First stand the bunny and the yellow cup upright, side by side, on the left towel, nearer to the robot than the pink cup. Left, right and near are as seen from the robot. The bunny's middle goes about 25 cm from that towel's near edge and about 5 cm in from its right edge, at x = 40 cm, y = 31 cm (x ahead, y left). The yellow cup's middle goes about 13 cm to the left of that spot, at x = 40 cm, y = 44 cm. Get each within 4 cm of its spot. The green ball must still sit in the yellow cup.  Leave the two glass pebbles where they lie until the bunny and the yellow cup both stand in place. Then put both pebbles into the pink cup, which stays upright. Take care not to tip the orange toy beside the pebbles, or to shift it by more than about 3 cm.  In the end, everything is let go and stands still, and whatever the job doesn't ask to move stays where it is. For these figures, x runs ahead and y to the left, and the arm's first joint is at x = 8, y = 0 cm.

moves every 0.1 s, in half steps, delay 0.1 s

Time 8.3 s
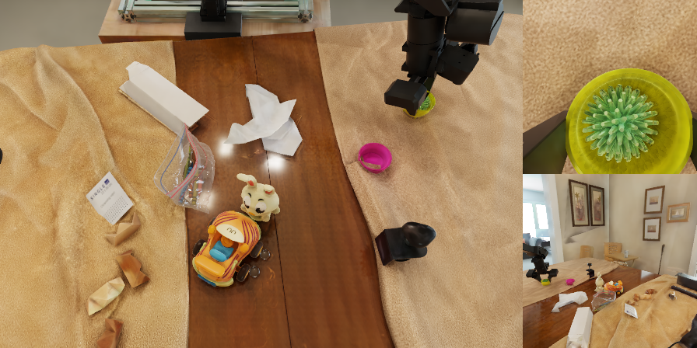C563 R579639362528594480440500420055

R500500500
R500506500
R498508502
R500504502500500500517
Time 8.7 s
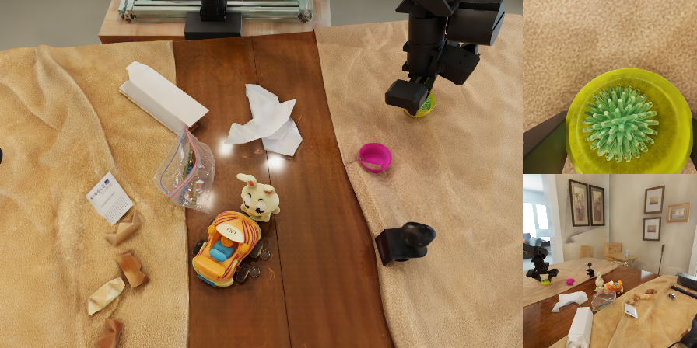C563 R579639362528594480440500420055

R500504500500500500517
R500504500500500500510
hold
hold
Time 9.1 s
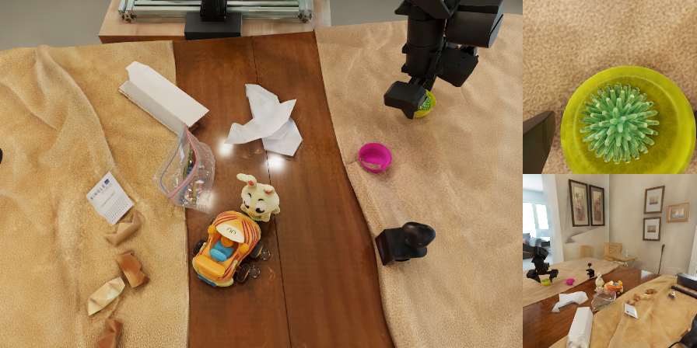C563 R579640362527594480440500420073

hold
hold
R490462508494500492513
R478424514488500484513
R466406522482500476507
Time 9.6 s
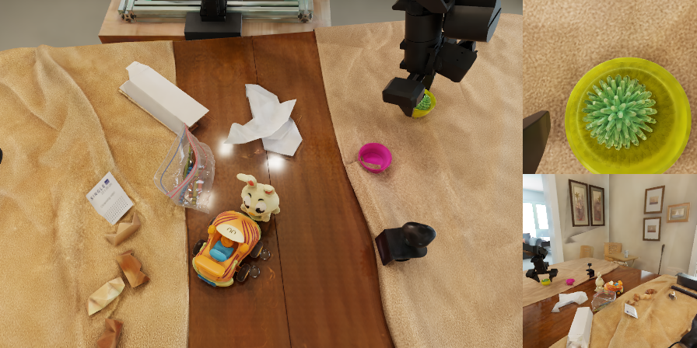C563 R578636363530593478440500420083

R460408530478500470500
R474448520486500482500
R492482508494500494500
hold
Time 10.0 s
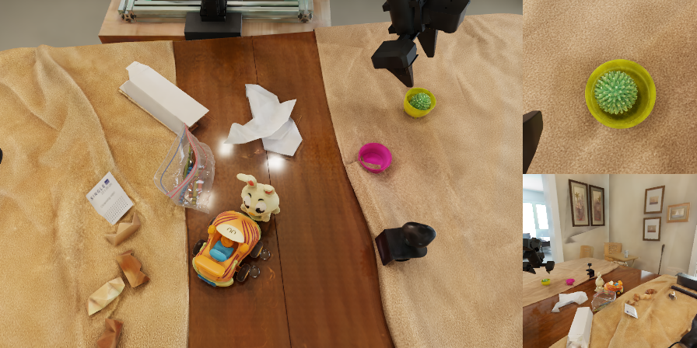C563 R573621367544584468441501420086

hold
hold
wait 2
R492498486500504498500
R469498458496514496500
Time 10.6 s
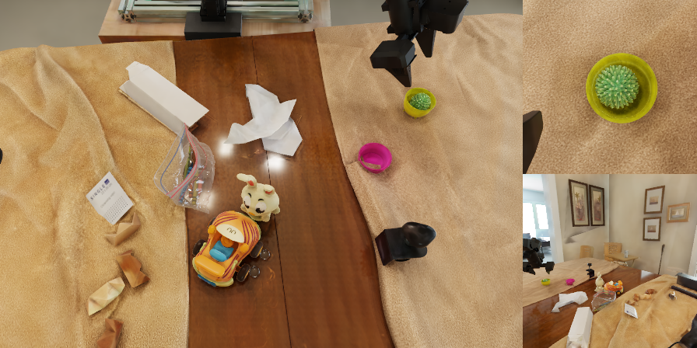C563 R572621367544584468440500420086

R435496417488530492500
R399496385482544488500
R364492368478554484500
R336490370474558484500
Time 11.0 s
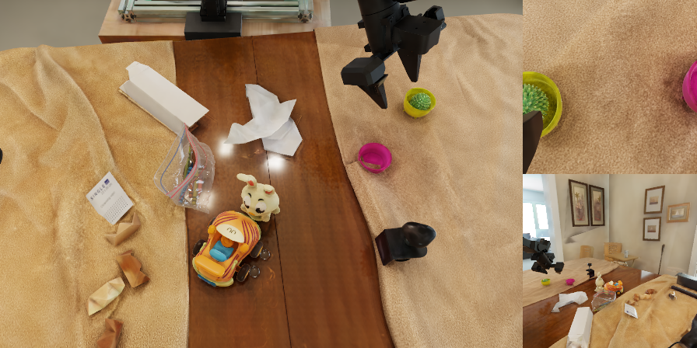C563 R557621349540578451424498435086

R317488384472562484500
R309486406474562486500
R315484430474558488500
R335484454476550490500
